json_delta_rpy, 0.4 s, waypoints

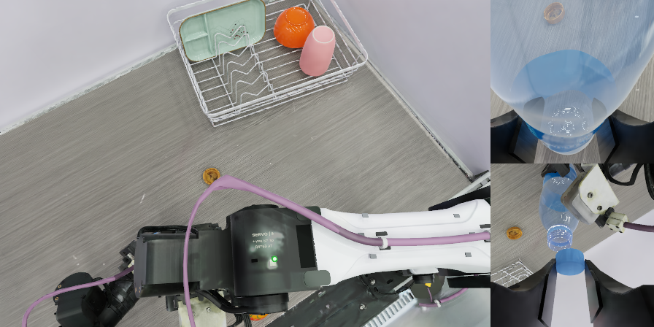R 240 64 246, 23 39 -89, 30 84 45, 31. L 287 112 62, 36 -86 -36, -92 -25 -31, 54. Camera 142 8 758, 28 -18 -94, -53 -85 0

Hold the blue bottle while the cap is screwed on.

{"right": {"position": {"x": -2.6, "y": -11.6, "z": -5.9}, "rotation": {"roll": -3.4, "pitch": -0.2, "yaw": 1.0}, "grip": 0.00}, "left": {"position": {"x": -4.2, "y": 3.7, "z": -3.8}, "rotation": {"roll": -0.1, "pitch": -0.6, "yaw": 0.4}, "grip": 0.16}}
